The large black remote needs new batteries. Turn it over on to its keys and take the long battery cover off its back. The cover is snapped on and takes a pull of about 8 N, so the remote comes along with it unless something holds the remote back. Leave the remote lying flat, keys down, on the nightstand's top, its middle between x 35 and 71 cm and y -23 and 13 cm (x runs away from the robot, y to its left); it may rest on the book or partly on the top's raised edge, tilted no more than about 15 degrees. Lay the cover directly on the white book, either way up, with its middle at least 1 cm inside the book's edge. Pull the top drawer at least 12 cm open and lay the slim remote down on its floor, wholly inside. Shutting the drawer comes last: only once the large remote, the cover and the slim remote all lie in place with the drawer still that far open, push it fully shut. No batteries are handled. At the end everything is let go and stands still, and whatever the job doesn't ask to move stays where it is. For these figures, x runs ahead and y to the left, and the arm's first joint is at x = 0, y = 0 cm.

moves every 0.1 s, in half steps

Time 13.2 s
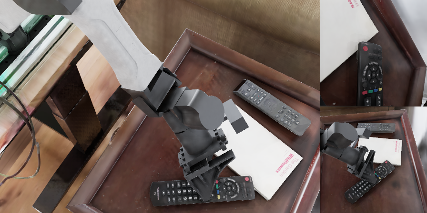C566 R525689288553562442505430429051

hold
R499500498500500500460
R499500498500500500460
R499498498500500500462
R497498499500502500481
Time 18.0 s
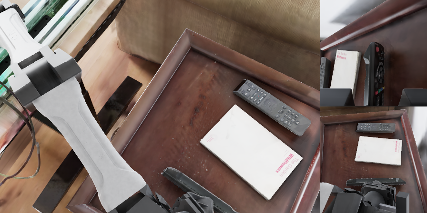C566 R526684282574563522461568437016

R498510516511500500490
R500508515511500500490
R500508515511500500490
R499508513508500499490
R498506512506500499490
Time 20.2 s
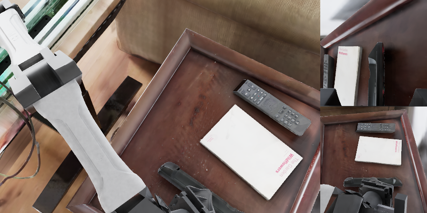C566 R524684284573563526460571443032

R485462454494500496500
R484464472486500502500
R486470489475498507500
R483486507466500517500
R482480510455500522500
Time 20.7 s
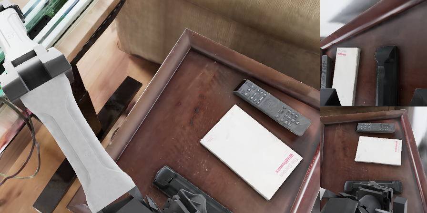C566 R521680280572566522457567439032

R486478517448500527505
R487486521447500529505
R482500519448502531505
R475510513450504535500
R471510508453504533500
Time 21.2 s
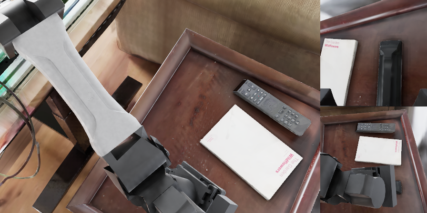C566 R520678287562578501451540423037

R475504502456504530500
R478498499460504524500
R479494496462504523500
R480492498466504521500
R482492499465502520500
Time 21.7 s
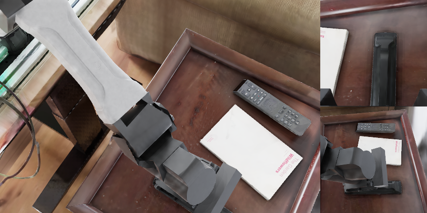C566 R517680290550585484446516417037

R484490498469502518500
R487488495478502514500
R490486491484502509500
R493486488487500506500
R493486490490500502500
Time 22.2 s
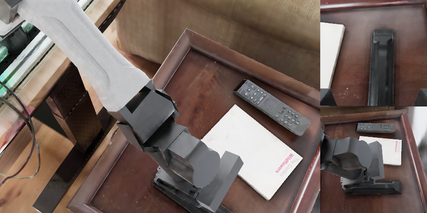C566 R515681291545586475445504417037

R497484493490500502500
R498484494493498503500
R498486494494498502500
R501490497
R502494499
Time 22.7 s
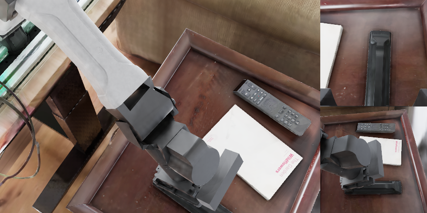C566 R514680290544586473445501416037

R504494498
R504494498
R504494498
R506494498
R506494498
R506494498
R506494498
R505494496
R505494496
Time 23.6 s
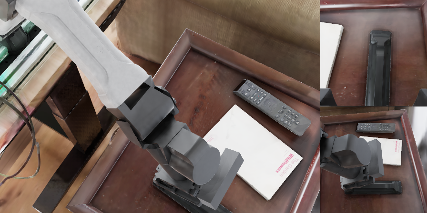C566 R515679290544586473446501416037

R504496498
hold
hold
hold
R493514499493506490500
R487526495487510480500
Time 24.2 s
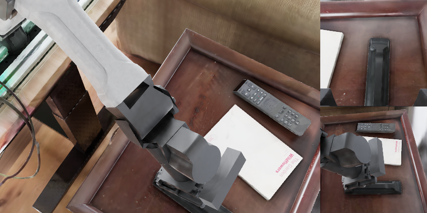C566 R517678288549581468446500416037

R472542506491512484500
R461562515500512496500
R465568515505510502500
R468562512507508506500
R473548507507506506500
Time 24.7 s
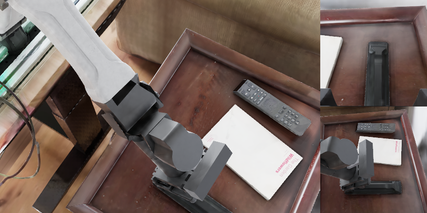C566 R517681289555574462444500417037

R473552507508506508500
R472560510508506508500
R472564510508506509500
R468572512511506510500
R468576512511506510500
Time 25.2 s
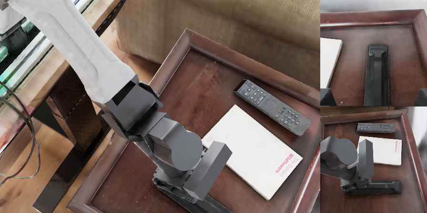C566 R517681288556573461444499417037

R468582512511506510500
R465584515512506512500
R463582516515506513500
R463578516515506513500
R465574515513506514500
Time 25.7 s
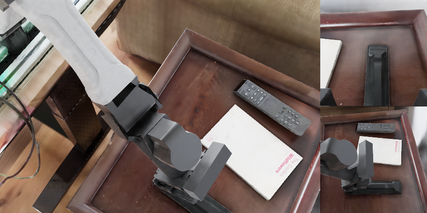C566 R518682288557572460443499418037

R465574515513504514500
R465574515513504514500
R469564514511504510500
R478538505507504506500
R491508495
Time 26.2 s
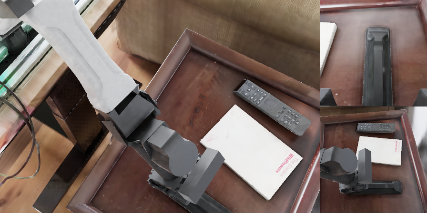C566 R514690290553577464442501418037

R492506497
R493506499
R493506499
R493506499
R494506501
R496506500
R496506500
R496506500
R496506500
R496506500
R496506500
R496506500
R496506502
R496506502
R496506500501500502462
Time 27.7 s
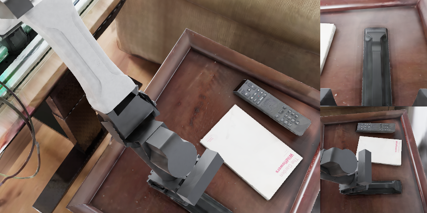C566 R514690289553577463441501419030

R496504500501500502462
R501498506501500502476
R502498510501498502483
R502498510501498502483
R501498508501498502483
R502498510497498499490
R500498511495498493490
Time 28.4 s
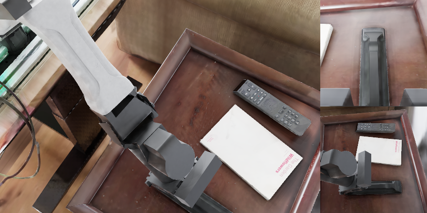C566 R513690289553576462441501419017

R500498511490498487490
R498498512488498483490
R500498511484498479490
R500500511483498477490
R502500510483498475490
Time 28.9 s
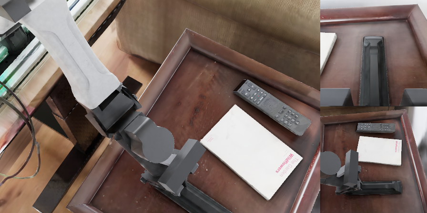C566 R513690289564560453441500419017

R502500510484498474490
R504500509484498474490
R506502508484498474490
R508502508484496472490
R509502505484496472490
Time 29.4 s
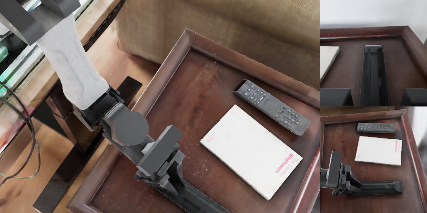C566 R513689288574537444440499420017

R509506507486494473490
R510512509487494475490
R509516511488494477490
R510520513488494477490
R508520514494494487490
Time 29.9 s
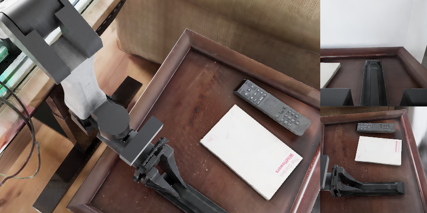C566 R514687287579512440440498420017

R508522514503494497490
R508510514508494503490
R508496514508494503490
R510482513507494501490
R510466513506494499490
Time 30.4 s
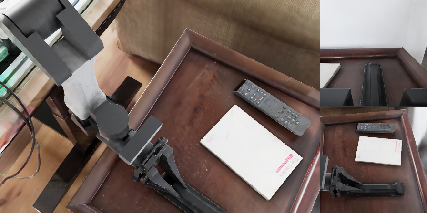C566 R514687287579511440440498420017

R510450513504494498490
R514432511502494495490
R517412508499494492490
R523392503495494489490
R526396500491492484490
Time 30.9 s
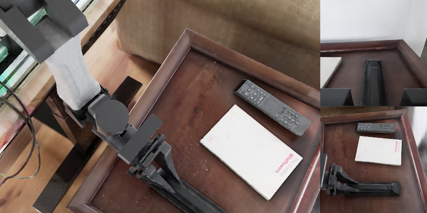C566 R511686289578522441439500421017

R531402495488492481490
R530418498488492483490
R530424500488494483490
R530422500488494483490
R532422499488492483490
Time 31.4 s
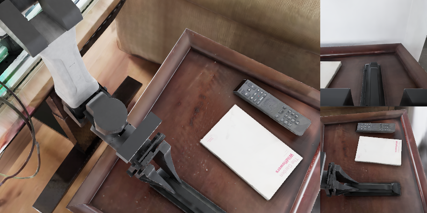C566 R511682288578519440439500421017

R530428500489492485490
R525448502491494489490
R520468502494494492490
R516482502498496494490
R513488501
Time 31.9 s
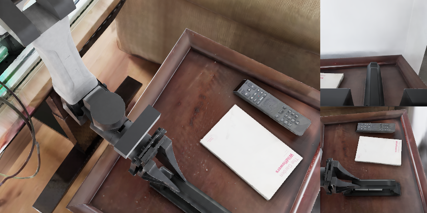C566 R513675288579513441440501420017

R511490500
R506492499
R502496499
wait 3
R521500519501500502490
R542500541
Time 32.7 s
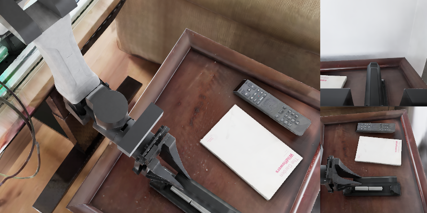C566 R516674290581512443442501418017

R556502554502502506490
R554506553505506507490
R546504546505512507490
R543502538502514506490
R543502538502514506490
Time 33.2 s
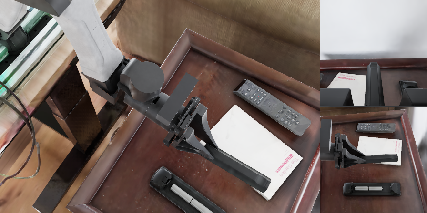C566 R531674305583517447446501416017

R543504538502514506490
R542508536502514506490
R543516538503514507490
R540530537505514507490
R528542529504514509490
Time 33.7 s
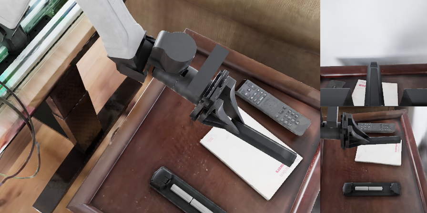C566 R542671316583517447446501416017

R508570509505512511490
R491592493504512514490
R482598488504512514490
R481588486503510512490
R484572487502510510490
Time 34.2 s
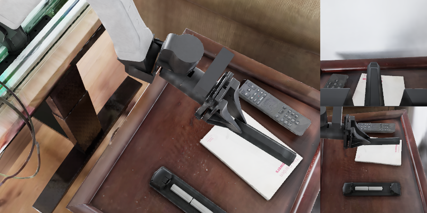C566 R545678319582518445444501417017

R486564489502508510490
R486560489502508510490
R485560491502506510490
R483562492502506510490
R483564492502506510490
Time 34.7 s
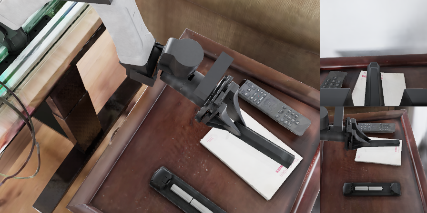C566 R546681318582518445444502417017

R483562492502506510490
R483556492502506510490
R483550492502506510490
R485546491502506510490
R485546491502506510490
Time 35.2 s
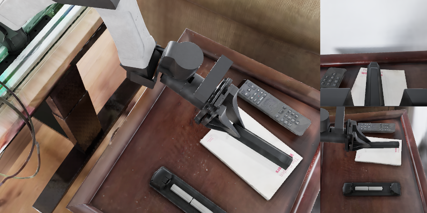C566 R545685318581519445444501417017

R483540492501506508490
R489526494501506506490
R493512494
R496504495
R497504499
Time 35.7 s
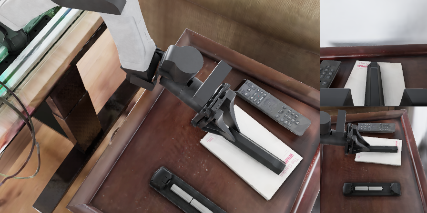C566 R544688318579522443441500419017

R498504501
R498504501
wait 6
R499502503500498500514
R499502503
R499500503500498500519
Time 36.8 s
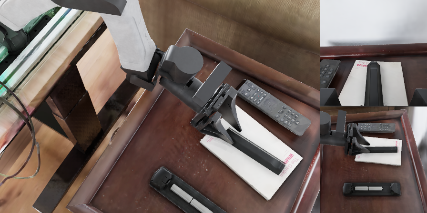C566 R544689318579522442441500419032

hold
R501466502
R499438503
R490408511495494504500
R484376518489488505500
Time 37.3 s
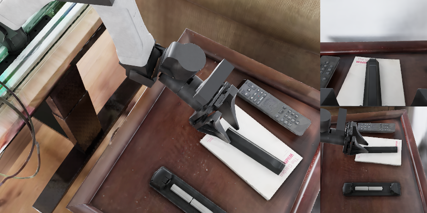C566 R541686318577528443441497419035

R471394528482480514500
R459428537478474525500
R450466546475470533500
R448482551473466538500
R449480553472464536500
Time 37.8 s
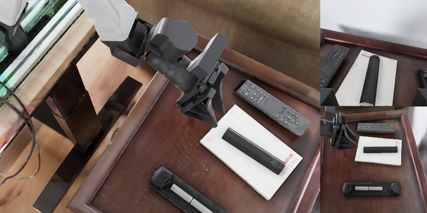C566 R533678323578538449453480414035

R452472551471464534500
R453468549472464532500
R453470549472464532500
R451474547473464533500
R449476548473464533500
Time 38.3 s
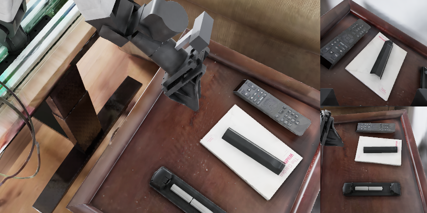C566 R522678332574553459480460411035

R450476546472466532500
R449478544472466532500
R448480542472466532500
R448480540473466533500
R446480536470468532500
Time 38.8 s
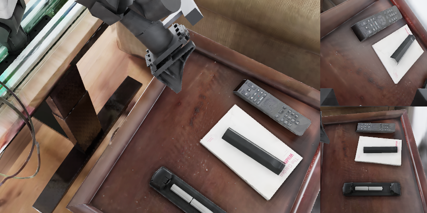C566 R510678344565569468516447416035

R447478534470470532500
R444480533470470532500
R444480531472472532500
R447478529472472530500
R450478530471470528500
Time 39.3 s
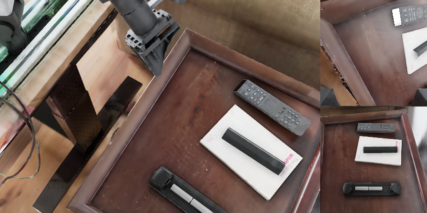C566 R498677352550581470547446430035

R452482530473470527500
R452486530473472527500
R453508531473472527500
R455526532472472525500
R464526518478482520500
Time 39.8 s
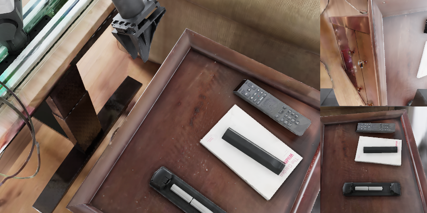C566 R490679361540586467569448450035

R468550503482490514500
R483564496486494504500
R484570498488494503500
R482576495486496504500
R491572493488498498500
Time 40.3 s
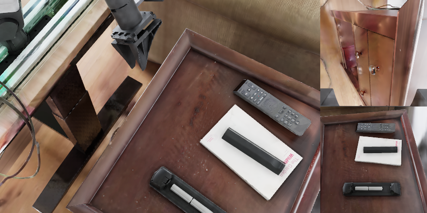C566 R489693362540584463571446455035

R492562492488498498500
R494550485488498497505
R501536482486498493505
R502528480485498491500
R496518480486498497500
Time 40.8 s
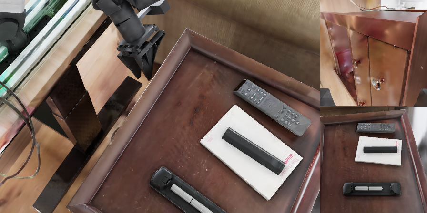C566 R492704361546579459567439457039

R495514478486498497507
R498508481488498497507
R498508481488498497500
R496508480488500498500
R496508480490500498500
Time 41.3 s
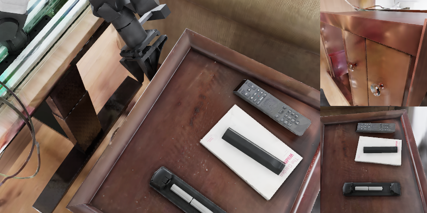C566 R494707360550575457564434460046

R498506479489500496500
R496502480490500498500
R489500481490500502500
R487496484493500503500
R489496485494500502500
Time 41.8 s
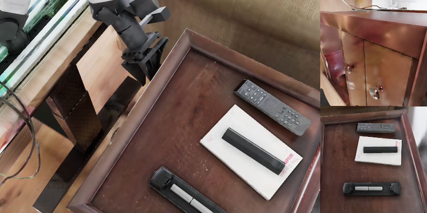C566 R495708359552573456563432462046

R489496485
R490496487
R492496491
R498496494
R501496497
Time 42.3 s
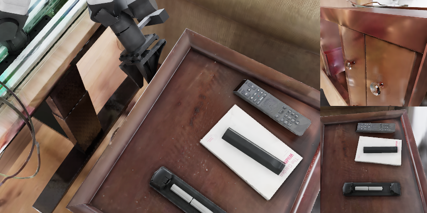C566 R494708358551572454564432464046

R502496499
hold
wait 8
R506506493
R511516484
R513526479
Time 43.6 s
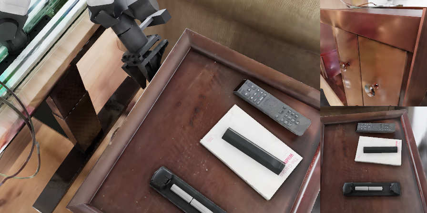C566 R496707356554570453560429463046

R508540479499498507500
R511544486500496509500
R522538495502496506500
R525528502503494503500
R523526503503494503500
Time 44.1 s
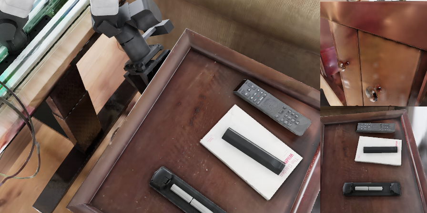C566 R497711352552570452561430463046

R520528502503496503500
R520530502504496505500
R520530502503496503493
R519532503503496503493
R514530503503496503500
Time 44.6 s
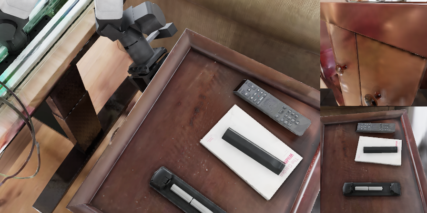C566 R499713351552570451561430464036

R511526504504496505500
R511520506503496503500
R512520508503496503500
R512520508503496503500
R512520508503496503500
R511516506505496502500
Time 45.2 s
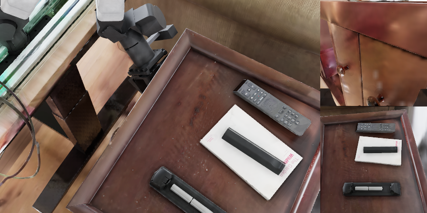C566 R499715351551571452562430464038

R511514506
R509510507
R509508505
R510504502
R508504503
R508504503
R508504503
R508504503
R508504503
R508504503
R508504503
R508504503
R508504503
R508504503502498499494
